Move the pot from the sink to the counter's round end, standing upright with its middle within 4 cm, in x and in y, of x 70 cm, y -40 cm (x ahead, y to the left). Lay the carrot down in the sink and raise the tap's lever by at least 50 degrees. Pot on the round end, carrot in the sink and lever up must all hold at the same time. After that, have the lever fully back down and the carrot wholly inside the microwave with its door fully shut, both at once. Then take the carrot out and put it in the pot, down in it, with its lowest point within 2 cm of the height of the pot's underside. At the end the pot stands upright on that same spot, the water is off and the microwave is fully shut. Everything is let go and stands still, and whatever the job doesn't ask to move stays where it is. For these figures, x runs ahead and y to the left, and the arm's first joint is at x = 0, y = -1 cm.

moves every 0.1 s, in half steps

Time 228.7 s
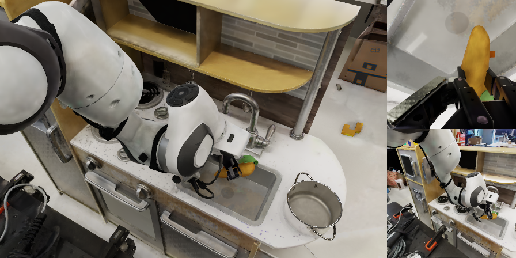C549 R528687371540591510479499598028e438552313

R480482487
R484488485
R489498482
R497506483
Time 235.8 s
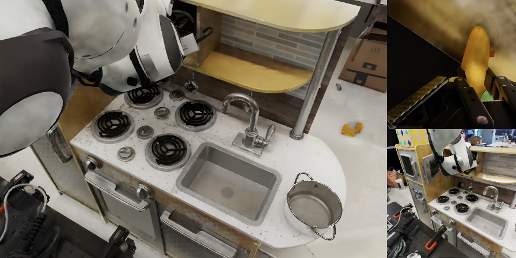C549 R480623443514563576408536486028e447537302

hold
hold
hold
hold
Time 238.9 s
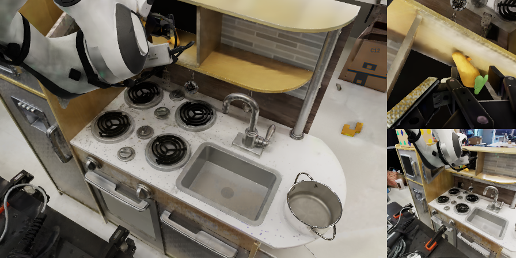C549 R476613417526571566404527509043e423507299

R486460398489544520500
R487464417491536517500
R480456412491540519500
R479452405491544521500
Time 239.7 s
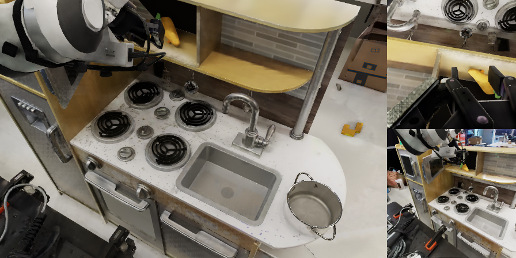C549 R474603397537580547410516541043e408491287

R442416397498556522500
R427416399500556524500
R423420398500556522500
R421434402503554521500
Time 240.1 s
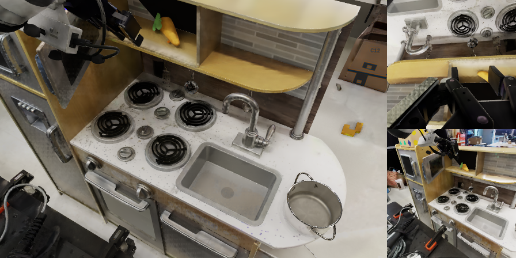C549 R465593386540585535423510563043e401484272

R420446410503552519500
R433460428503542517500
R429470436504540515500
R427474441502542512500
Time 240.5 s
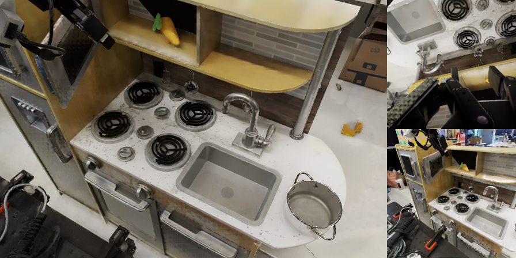C549 R454588376539588526437505578043e402480258

R430478446502540511500
R421478453502542511500e514496439
R416478458504544513500e513498447
R427482466504538511500
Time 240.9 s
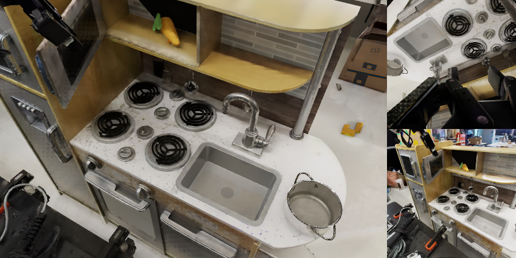C549 R442585371538591517452503588043e402479252

R425484478504542515500
R421486489501548516500
R438488496502540512500
R438488518502542511500
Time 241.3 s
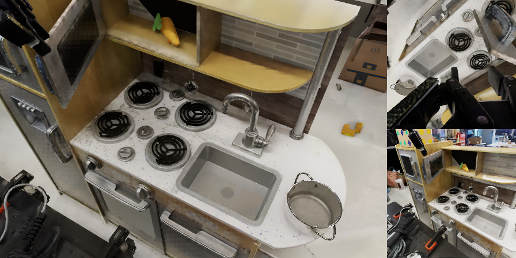C549 R430585368533594511468501595043e401479251

R438492532500546510500
R449496536501542508500
R451510549499540506500
R457522550499538504500
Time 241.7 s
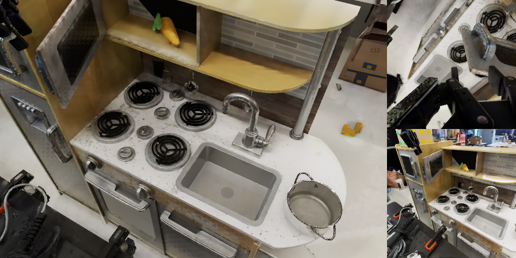C549 R420585372528596505483500599043e398480256

R464528549499536504500
R476532545500528500500
R488530539500520498500
R497526532501514496500
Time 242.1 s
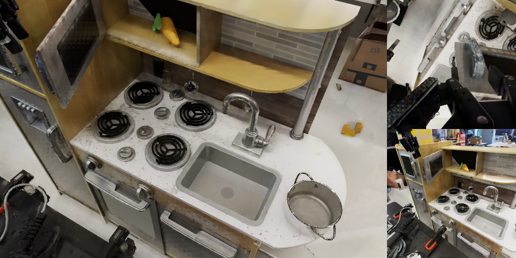C549 R415590376527596501492501600043e395481265

R499520528503512496500
R500516526504512499500
R498510526506510499500
R500510526506510499500
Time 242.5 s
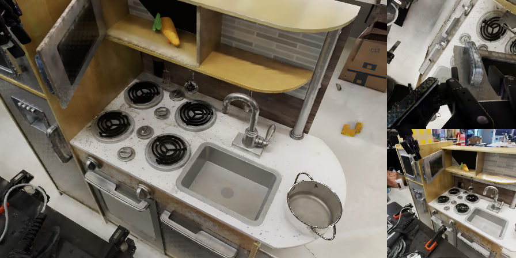C549 R415594378527596499493503600043e393482269

R500510524506510499500
R500512524506510499500
R502510525507508497500
R502506523507508497500
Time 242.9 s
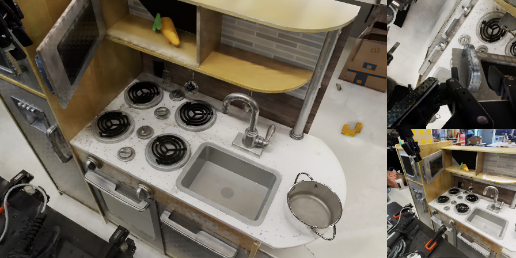C549 R414596379527596499493503600043e392482271

R503502521507508497500
R503498519508508499500
R503496519508508499500
R503494517508510499500
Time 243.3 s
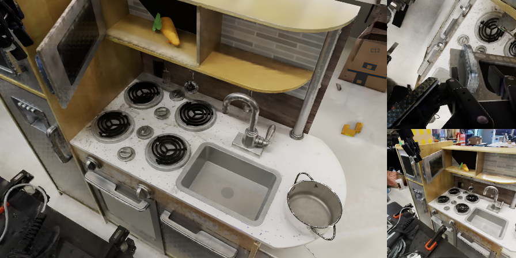C549 R414596380527596500494502600043e392483271

R504496513506508499500
R505498509504506499500
R505500505
R506500503
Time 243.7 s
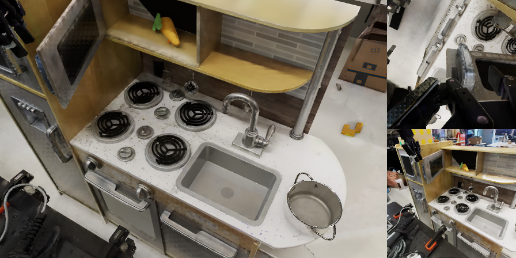C549 R414596381527596501497500600043e392483272

R504500501
hold
hold
hold
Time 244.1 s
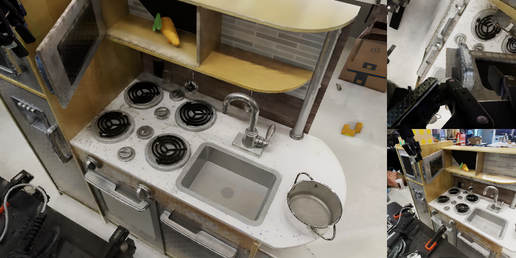C549 R415596381528596501498500600043e392483272

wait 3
R510520500
R518542501
R524558500
R527570498
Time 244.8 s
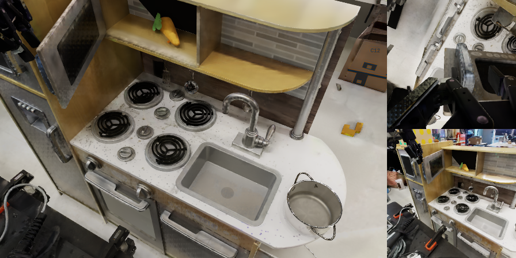C549 R417600382528596501498499600043e391484274

R523560498
R517546497
R511526496
R505514495
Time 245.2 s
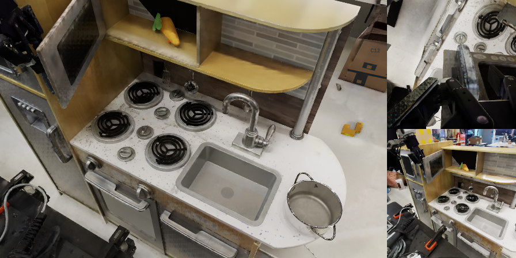C549 R419607382530595501498500600043e390485279

R501506494
R501502494
R501502492499498504460
R501502492499498504460
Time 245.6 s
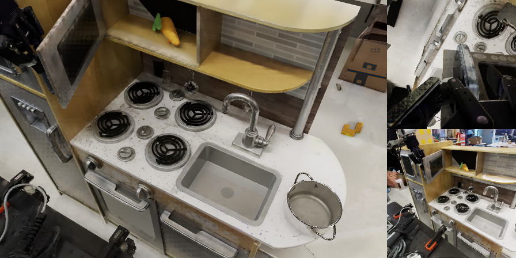C549 R419607382530595501498500600035e390485279

R499502494499498504460
R497502493499498504469
R495500503501496504479
R495500505502496502481
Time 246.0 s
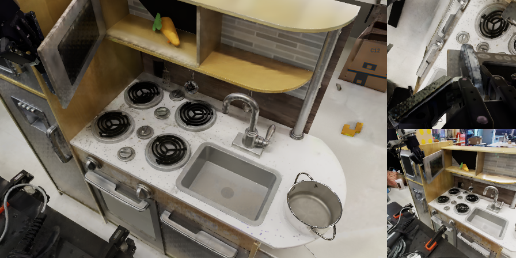C549 R420607381529596500499501600019e390485278

R493500505502496502481
R493500505502498502481
R493500505
R493500505
R493500505
R493500505
R522500502502486500490
R551500496502476500490
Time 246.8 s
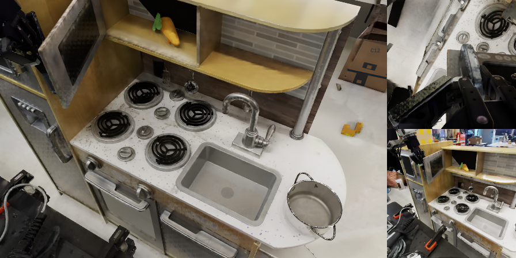C549 R421607380529596500497501600019e391485278

R580500495502468498490
R596500497503462496490
R587500500503466494490
R588500506503466494490
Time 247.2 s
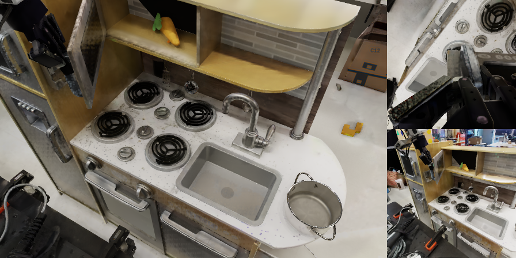C549 R434607379528596505481500598019e394485277

R587500510503466492490
R579500511503470492490
R582500518503468492490
R586500520501468492490
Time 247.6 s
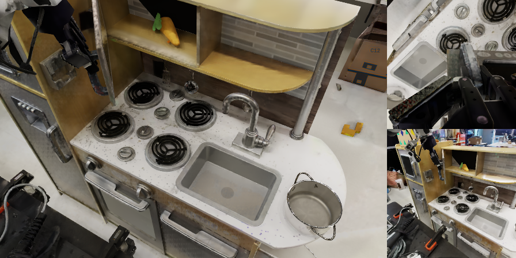C549 R446607381529595512466499594019e397485278

R580502521501470494490
R583502528499468494490
R586502532499468496490
R580502533497470495490
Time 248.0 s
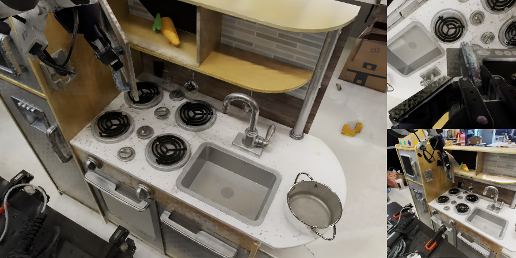C549 R458607384528594518451498587019e399487281

R583502540499470496490
R586502546499468494490
R578502545499472496490
R580502554499470496490
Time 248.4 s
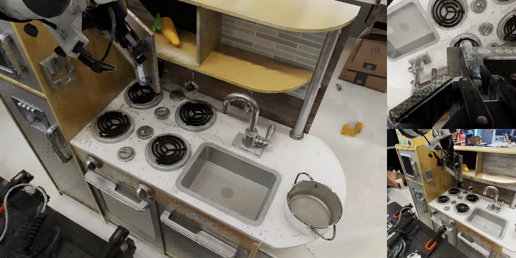C549 R469607390527593523439498579019e403490286

R581502560499468496490
R576502557499470496490
R574502565501470496490
R572504569501472496490
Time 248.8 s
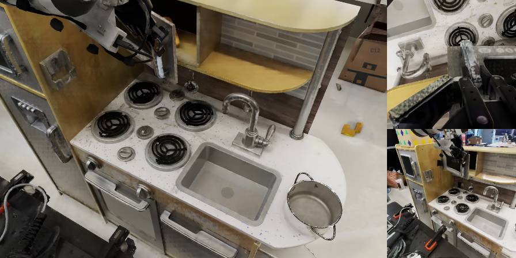C549 R478607397525593527427499568019e408494291

R566504568501474496490
R552504555500482498490
R543504550500484498490
R533504544500486500490
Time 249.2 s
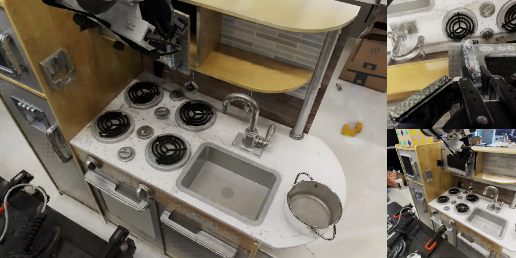C549 R485607403524592532420500560019e413498295

R530504539500488502490
R527504535498490502490
R521504532498492502490
R518504527498494502490
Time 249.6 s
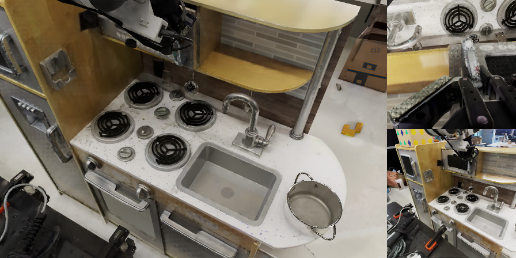C549 R489607407523591534417500555019e416501297

R516504525498494502490
R514504525497494504490
R514504525497494504490
R513504520497494504490
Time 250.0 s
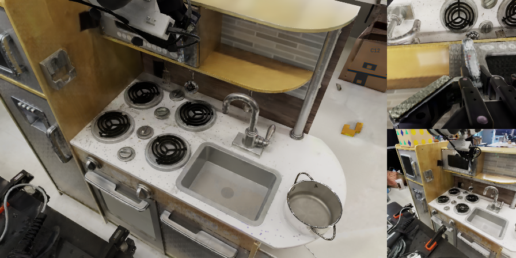C549 R490607410522591534415501553019e417502298

R510504516
R506506513
R505506509
R505504509
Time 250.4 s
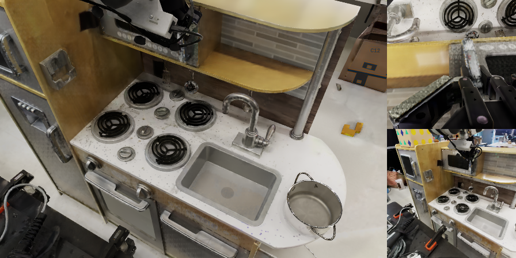C549 R491607410521592534415500552019e418503298

R505504509
R505504509
R505504509
R505504509
R486504486498510502490
R470504461497520504490
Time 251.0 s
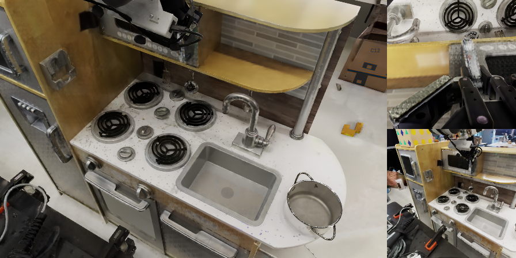C549 R490607410521592534415500553019e418503298

R467506456497522504490
R448504437495530503490
R431504424495534503490
R429504424496532501490
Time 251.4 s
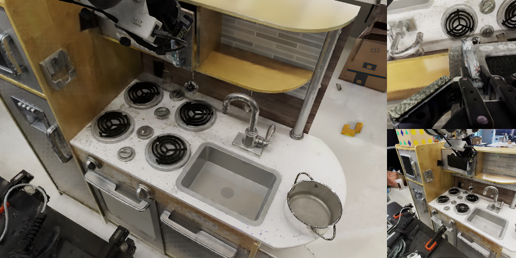C549 R486607405523592530422499562019e414499296

R418504420496534501490
R410504418495534503490
R413504425495530503490
R404504428495530503490
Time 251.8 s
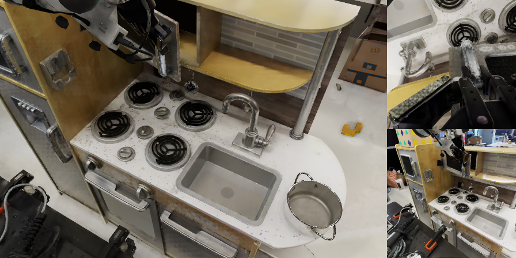C549 R478607396527593525433499574019e407494291

R396504430495532503490
R401504437495528503490
R392504440495528505490
R384504442493530505490
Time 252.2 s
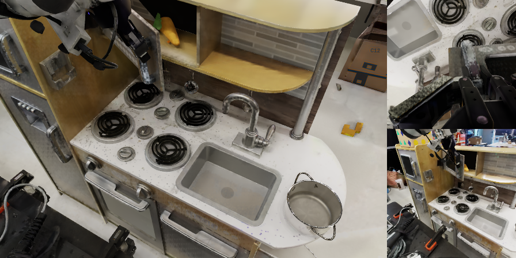C549 R469607389530593520446499584019e402490287

R389502447493526505490
R382502454495528505490
R377502460495528505490
R386502465495524503490
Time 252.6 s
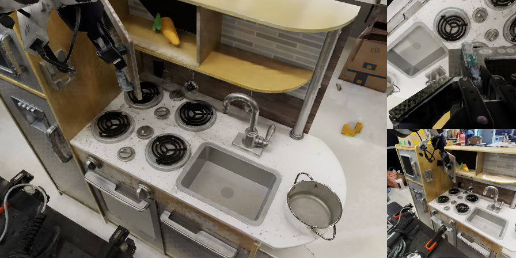C549 R457607384530595513460500592019e398487282

R381502472497526504490
R378502478497528504490
R389502484500524502490
R388502492500524502490
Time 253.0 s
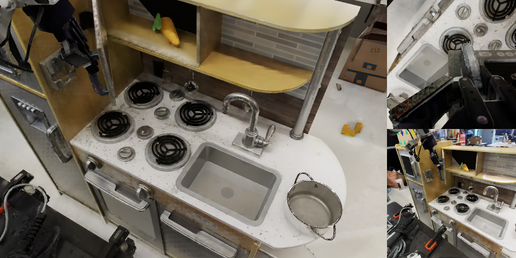C549 R443607380529596507474500597019e396485278

R393500497500522500490
R399500500500520500490
R418500503500514498490
R430500507500512498490
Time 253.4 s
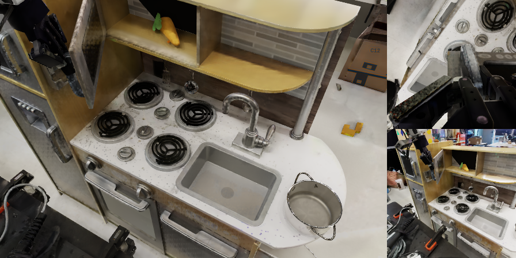C549 R433607379528596504486500599019e394485277

R440500508500510498490
R444500509500508498490
R446500509500506498490
R450500510500506498490
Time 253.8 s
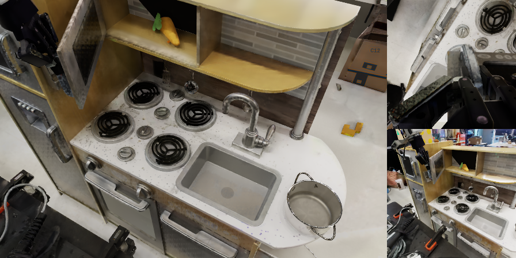C549 R428607380528596502492500600019e393485277

R456500509
R458500509498504498490
R458500511498504500490
R456500511
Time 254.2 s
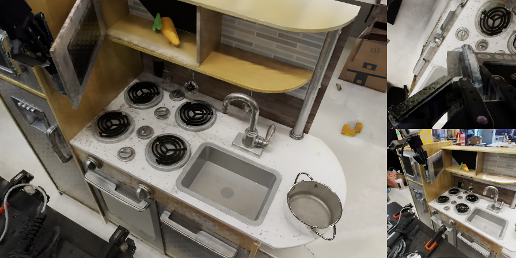C549 R425607380528596502495500600019e392485277

R460500510
R466500511
R470500509
R472500510
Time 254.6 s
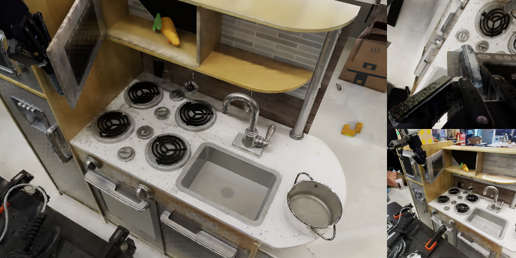C549 R424607380527596501496500600019e392485277

R472500510
R472500510
R476500508
R485500508
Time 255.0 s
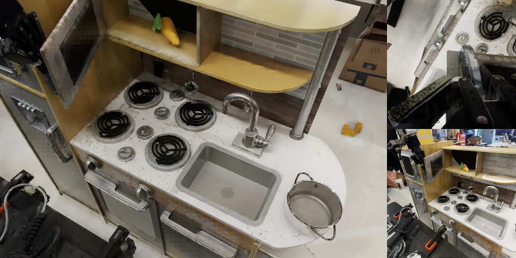C549 R421607381528596501495501600019e391485278

R495500505
R503500505
R506500503
R506500503
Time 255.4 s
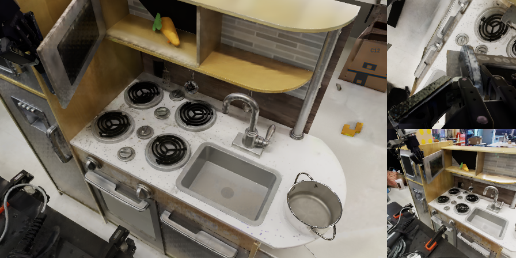C549 R420607381528596501495501600020e390485278

R506500503502502498518
R506500503502502498518
R508500503502502498518
R512502500500502500511
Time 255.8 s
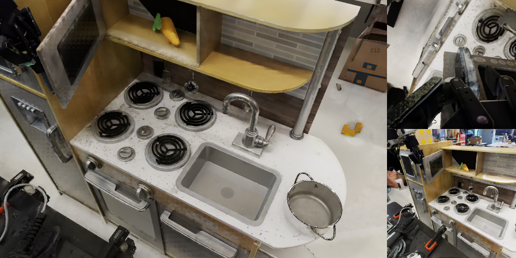C549 R418607382528596501494500600037e390485278

R517504495
R518502491
R515502492
R509500493
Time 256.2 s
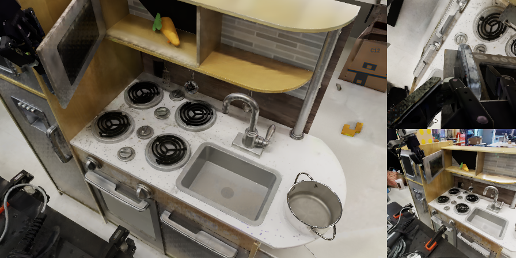C549 R420607382528596501495501600038e390485279

R503500494
R499500496
R497500495
R497500495
R487476496
R475452494
R467422491502498498500
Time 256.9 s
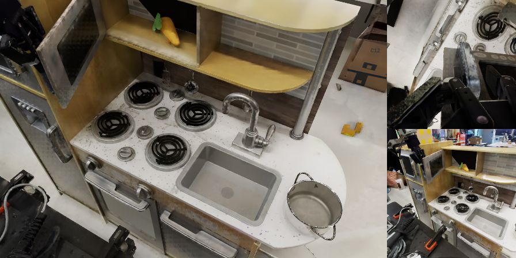C549 R420605382528596502495500600038e391485277

R460398483500494498500
R481382468502480490500
R506378452505466483500
R539404437505462481500
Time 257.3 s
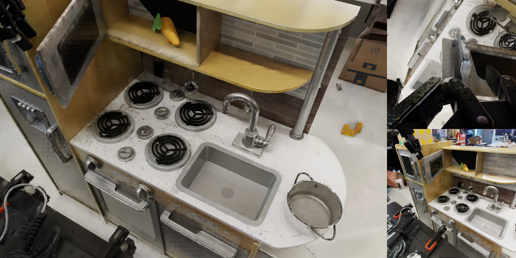C549 R418590381531595507486497599038e394481267

R559434425505462483500
R570460420502462486500
R582480432504460487500
R590490448507456485500
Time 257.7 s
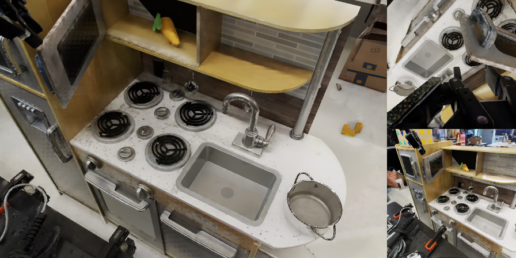C549 R428584372537592515469497595038e401479253

R577496462506460487500
R578502482506460487500
R579504503507460485500
R578506517505460485500
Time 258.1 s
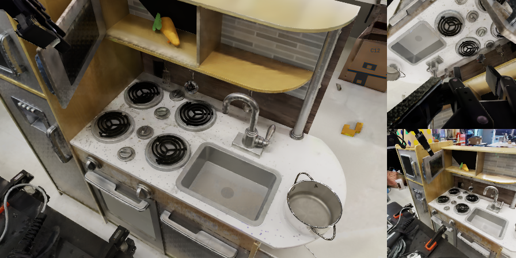C549 R440585370538589526452495588038e404480247

R580510531505462483500
R582514546503462482500
R584518556503462480500
R569516548501472482500
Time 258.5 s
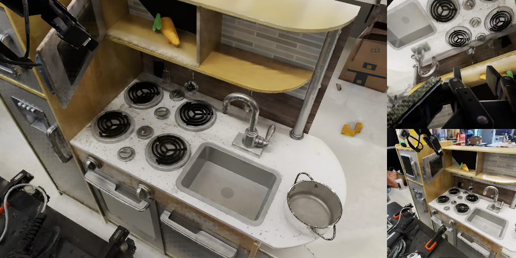C549 R450586375537586536438494578038e405480251

R568520556501472480500
R567526564501468480500
R572532570502464478500
R573546575502464478500
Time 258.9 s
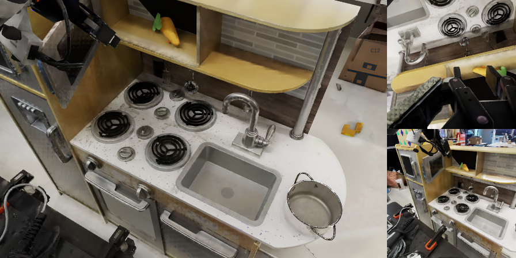C549 R458590382536582544427496568038e403481263

R568556578502464478500
R564564581502464478500
R555570586502462478500
R548572591504462478500
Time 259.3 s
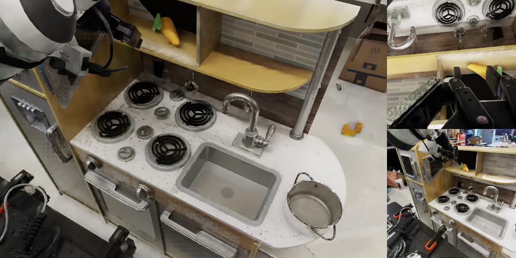C549 R466598391535578552417501555038e403487279

R542568590503462480500
R539566594509466485509
R534562599514468488509
R532560602518470491507
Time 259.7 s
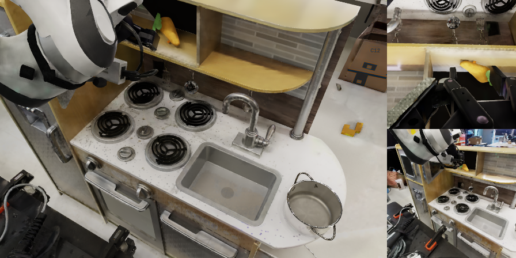C549 R471606402531573561410502543047e409496293

R523550583513474492500
R518550586513474492508
R514546589515474494509
R512542589515474494506
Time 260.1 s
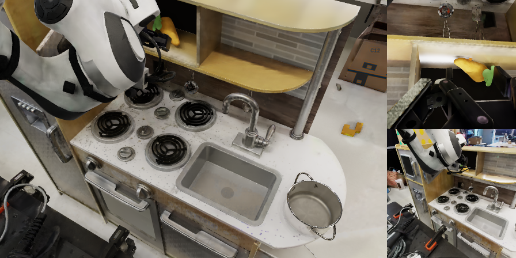C549 R474612412526567570406501534055e416507303

R512536577513478494500
R509534568511480496508e558568528
R506528562511482496508e558560518
R503522555509482495505
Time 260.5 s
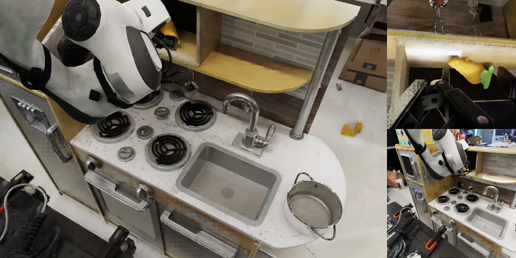C549 R476617420521563575404499528063e422515307

R504516547509484495500
R503512541509486495500
R498512534507488495500
R497512532505488495500e536532500
